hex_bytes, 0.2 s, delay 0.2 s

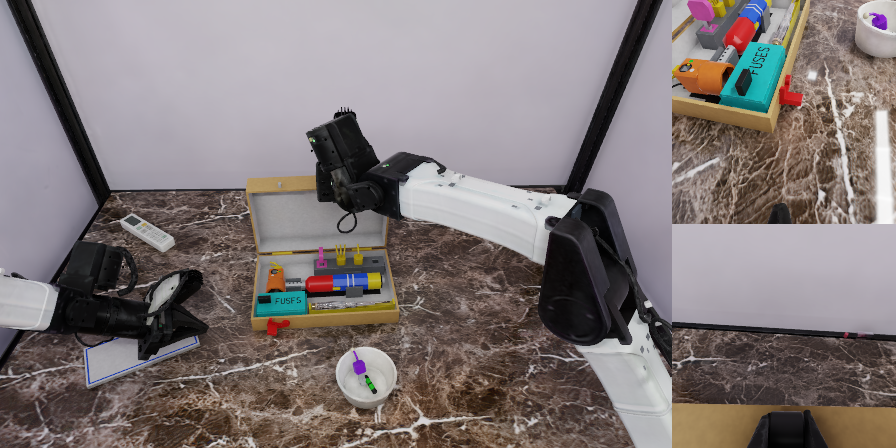R 10 449 670, -6 44 90, 100 0 7, 18. L -230 610 457, 78 57 26, 32 0 -95, 0. Camera 663, -1 65 76, 100 1 0

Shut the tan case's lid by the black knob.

6F97F7711800772801DF7800800800800800800FFF
